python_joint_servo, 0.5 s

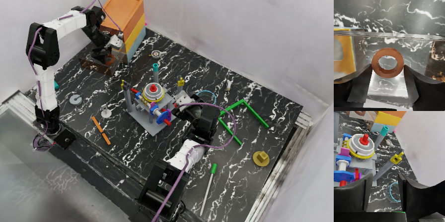R joints 9 79 41 29 -59 -38, 350 -119 230, 39 92 -9, 81 -29 51, 50. L joints 13 115 96 -66 28 82, 401 347 105, 17 -44 -88, -94 -34 -1, 61. Camera -167 -423 1105, 42 31 -85, 60 -80 1
right.servo_j([0.152, 1.373, 0.712, 0.508, -1.024, -0.655])
right.gripper.move(0.050)
left.servo_j([0.232, 2.011, 1.677, -1.160, 0.487, 1.425])
left.gripper.move(0.061)

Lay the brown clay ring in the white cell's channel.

left.servo_j([0.230, 2.009, 1.793, -1.297, 0.485, 1.425])
left.gripper.move(0.020)
